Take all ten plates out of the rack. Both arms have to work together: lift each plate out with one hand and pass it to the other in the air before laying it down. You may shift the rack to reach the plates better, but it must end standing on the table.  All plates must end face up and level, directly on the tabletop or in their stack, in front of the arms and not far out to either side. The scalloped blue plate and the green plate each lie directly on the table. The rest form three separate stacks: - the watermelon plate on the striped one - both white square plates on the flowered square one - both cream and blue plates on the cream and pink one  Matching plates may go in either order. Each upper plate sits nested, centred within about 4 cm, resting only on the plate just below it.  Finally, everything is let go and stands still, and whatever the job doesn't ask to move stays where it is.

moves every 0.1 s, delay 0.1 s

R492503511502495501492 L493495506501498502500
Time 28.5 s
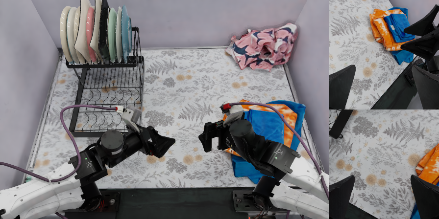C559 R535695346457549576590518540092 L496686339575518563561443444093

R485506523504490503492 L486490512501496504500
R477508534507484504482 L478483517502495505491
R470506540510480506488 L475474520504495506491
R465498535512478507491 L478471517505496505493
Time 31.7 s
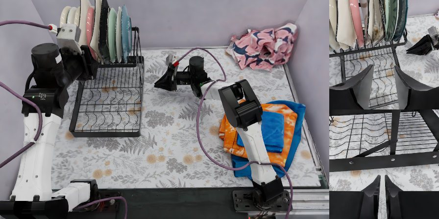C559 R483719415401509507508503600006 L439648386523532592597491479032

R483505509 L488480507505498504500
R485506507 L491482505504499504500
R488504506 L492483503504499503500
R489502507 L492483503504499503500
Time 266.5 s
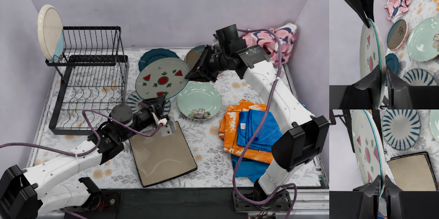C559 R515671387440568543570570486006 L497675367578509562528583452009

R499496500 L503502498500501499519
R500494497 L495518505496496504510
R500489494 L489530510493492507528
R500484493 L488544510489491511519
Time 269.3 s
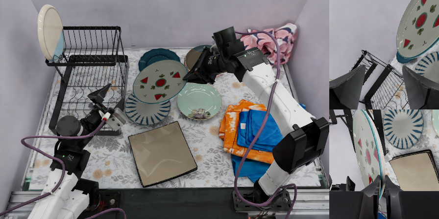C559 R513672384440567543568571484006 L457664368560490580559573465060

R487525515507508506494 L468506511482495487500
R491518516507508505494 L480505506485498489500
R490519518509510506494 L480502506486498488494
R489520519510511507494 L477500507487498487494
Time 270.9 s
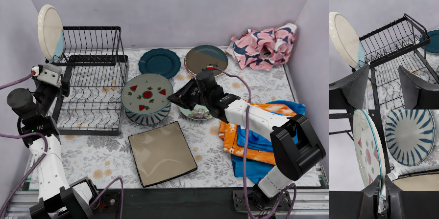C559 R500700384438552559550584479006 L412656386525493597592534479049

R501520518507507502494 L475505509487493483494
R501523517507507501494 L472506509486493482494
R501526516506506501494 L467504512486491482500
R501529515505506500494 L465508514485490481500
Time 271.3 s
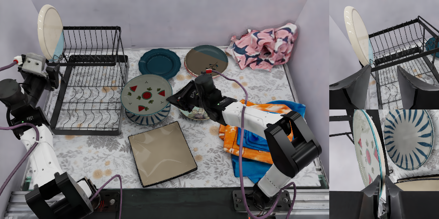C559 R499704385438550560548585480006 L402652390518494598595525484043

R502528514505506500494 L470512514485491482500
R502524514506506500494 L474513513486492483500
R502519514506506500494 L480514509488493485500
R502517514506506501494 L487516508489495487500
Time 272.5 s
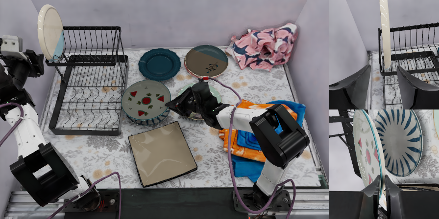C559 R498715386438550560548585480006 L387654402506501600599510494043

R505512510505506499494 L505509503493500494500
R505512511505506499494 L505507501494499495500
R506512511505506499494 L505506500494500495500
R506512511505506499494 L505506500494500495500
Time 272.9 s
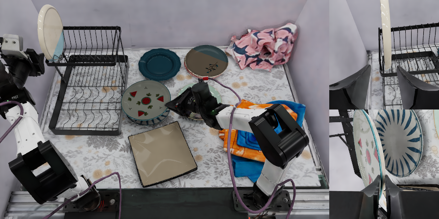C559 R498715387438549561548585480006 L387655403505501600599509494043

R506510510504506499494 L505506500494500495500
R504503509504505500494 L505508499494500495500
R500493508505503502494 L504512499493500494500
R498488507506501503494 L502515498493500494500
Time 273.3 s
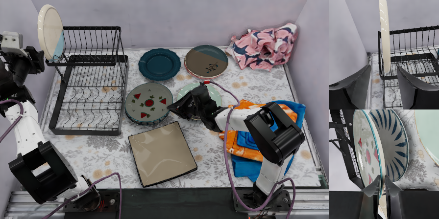C559 R500721388442552563550584477006 L388653403506501600599509494043

R497489505504500503494 L501513498494500495500
R498494501 L501510498496500497500
L501507499497500498500
L500503499
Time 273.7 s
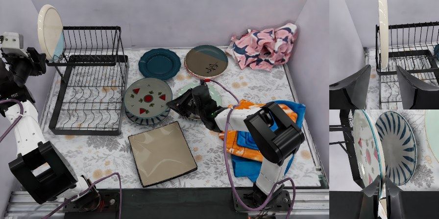C559 R499718390442546567547586481006 L388656403506506600600505494043

R500501498
R500501498
R500501498 L500498500
R500501498 L500497500
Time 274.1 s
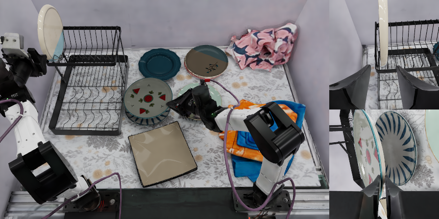C559 R499718390442546567547586481006 L388657403506507600600503494043

L500498500
L500498500
L500498500
L500498500
L500498500
L500498501
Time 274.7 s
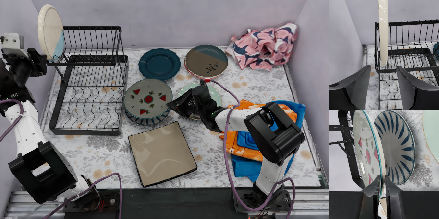C559 R500719389442548566548586481006 L388657403506507600600503494043

R499498500 L500498500
R499497501 L500498500
R499497501 L500498500
R499497501 L500498500
R499502502 L500499505
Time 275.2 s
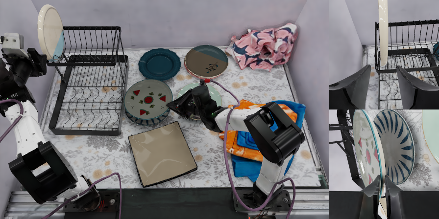C559 R499719389442548566548585480006 L388657403506507600600503494043

R498507503 L500500510
R497516504502500500494 L501501516
R496524506 L501503520
R496530507 L501504519
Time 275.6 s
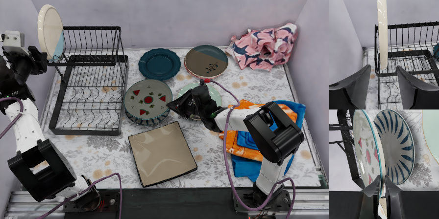C559 R499720389442548566548586481006 L389656405506506600600504493043

R497532506 L499503518
R499527505 L499501516
R499523504504501500494 L500500517
R500519503504501500494 L501501517
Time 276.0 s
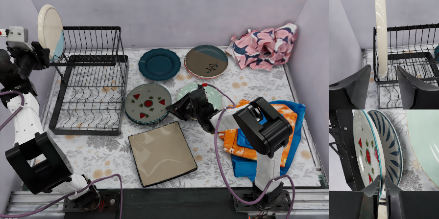C559 R498728390442549565549585479006 L389657411507507600600504493043

R501518502503501500494 L502502517
R502517502 L502503516
R503516502 L501502516
R503514501 L501502515
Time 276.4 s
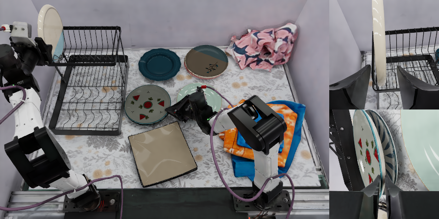C559 R498731391441548565548586481006 L390657415507507600600505493043

R504513500 L501501513
R504511500501501498514 L500501509
R503510500 L499502506
R503509500500501497514 L497501503500498500481
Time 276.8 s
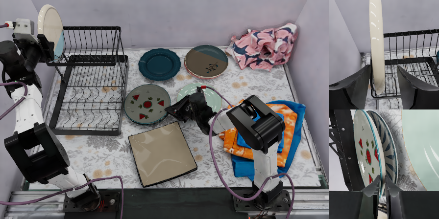C559 R497731391441545566546587483013 L391658419507507600600505493043

R504514498498501494500 L496501502500499500481
R505514497496501492512 L496501501500499499474
R506512497495501489512 L496501501500499499487
R508511496494501486516 L496500500500500499485
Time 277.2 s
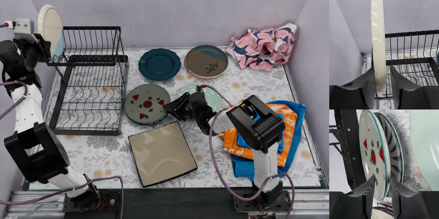C559 R496729392440543567545588484027 L390658419505507600600505494018

R512511495493501483508 L498500499499501499491
R515513493494501484506 L499495499499503498485
R518518492494501484500 L501491499499505496485
R521523490495501485500 L502482499499507495485
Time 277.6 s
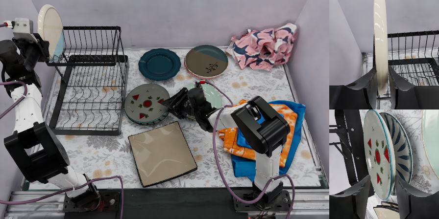C559 R496725392441546566548586483039 L390657419505507600600505494015

R523525490495501486500 L503474498500509494490
R524524490495501487500 L504465498501509495490
R526524490495502488500 L505458497503508495490
R528521487494501488500 L506451495504507497490
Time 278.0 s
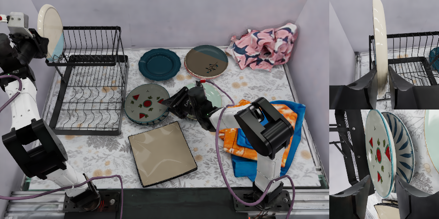C559 R496723392441546566549586484040 L390655420512511599599497488014

R532518486493501487500 L507444494506507499490
R534509486493501487500 L508439493508506501490
R535504485493501487500 L509434493511505503490
R536511482491501486500 L509432492513503504490
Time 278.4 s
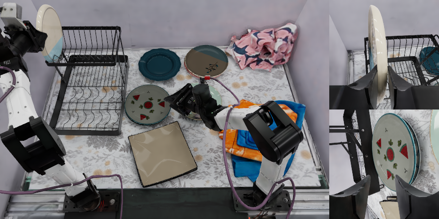C559 R499714392441542569547587487040 L391649421517515597598490485013

R537521480488501484500 L510431492513503504490
R534535480486501482500 L509438493512503504490
R531543481485500482500 L508446494511503504490
R526551483485500482500 L506458495511503505490
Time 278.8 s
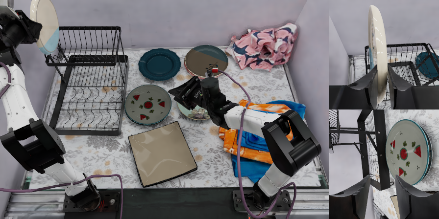C559 R504702391440538571545589490040 L392638420517512598598490485013

R523554485485500483500 L506466495510503505490
R521553486486501483500 L505469496510503505490
R520550487487501484500 L505467496511503505490
R520549488488501484500 L505465496512503506490
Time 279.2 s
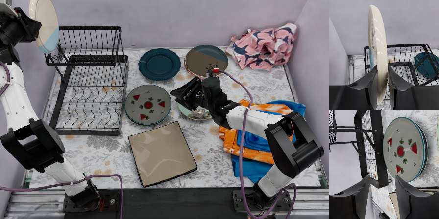C559 R505703390441541569546588487040 L392638420517513598598488485013

R520547488489501485500 L505463495512503506490
R518545489489501486500 L505463496512502507490
R516541489489501488500 L504465496512502507490
R512533491490501490500 L503470497511501506490
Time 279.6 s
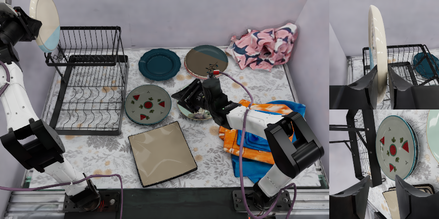C559 R507707388443547567552584486040 L393635419519511598598489482013

R509526493492501493500 L501477497509500505490
R506520495494501495500 L501483497506499503490
R504512497496501498500 L501487496504499502490
R501504499 L501491496
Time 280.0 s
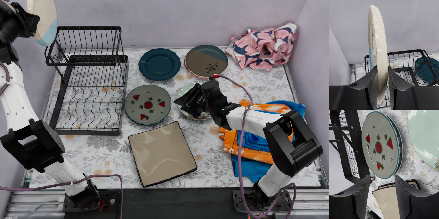C559 R510714386447555564558579480040 L393631420520505598598494480013

R499498501 L500495496
R498497501 L500499498
R498497501 L498502500
R498497501 L498506502
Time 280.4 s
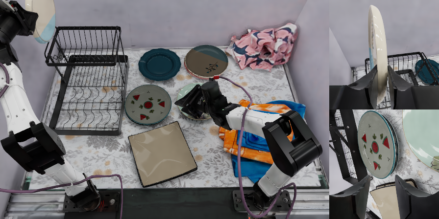C559 R510716386447557564558578479040 L394627418520502598598496480013

R498497501 L497507503
R498497501 L498507503
R499497501 L498507502
R499497501 L498507502
R498497501 L498507502
R499497501 L498507502
R499497501 L498506502
R499498501 L498506502
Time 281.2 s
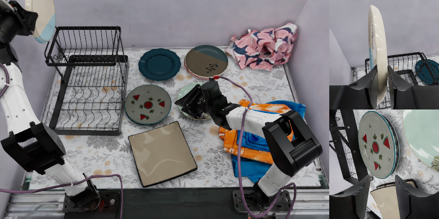C559 R510715386447556564558579479040 L394627418520502598598496480013

L499506502
L499506502
L499506502
L499506502
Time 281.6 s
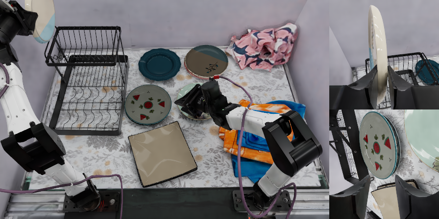C559 R510715386447556564557579479040 L394627418520502598598496481013

R502494498 L513505496499501500490
R503488496 L527504491
R504487496 L528503489499501501490
R506480494 L539492482504503504490
R507474493 L544481475509505508490
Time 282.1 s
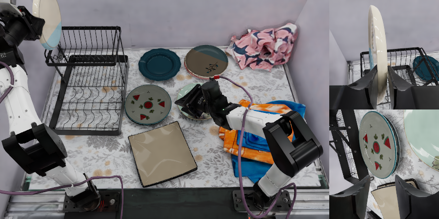C559 R510714386447556564558579478040 L398634419519508598598492481013

R508470492 L547479470511505510490
R505474493 L537475476512505510490
R505473493500499501506 L535476479514505511490
R505471493500499501506 L534480480515505512490
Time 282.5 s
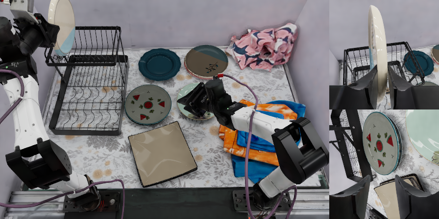C559 R513709384448556565557579478040 L411634411524507597597495476013

R506468492500499502505 L537487479515506512490
R507462492 L543488477515507512490
R507460491 L544484477516508513490
R507461490 L544481476518507514490
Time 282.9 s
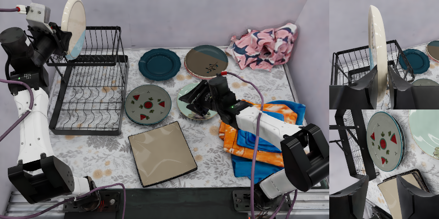C559 R515703383448555565556580478045 L422637406530504595595502470013

R505470491 L531478481517505512490
R505473490500499501506 L529480482517504511490
R506475489499499501506 L529482482517504511490
R507472489499499501505 L535486480517504512490
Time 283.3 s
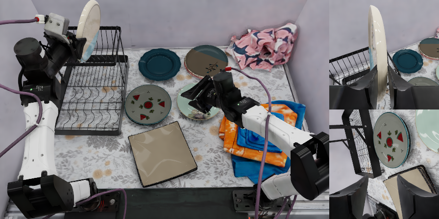C559 R516696381447554565556580478048 L434636400537499593592511463013

R506472492 L530486483515504510490
R506470492 L530484482516504510490
R506471490 L528483482517503510490
R507470488 L532485480518503511490
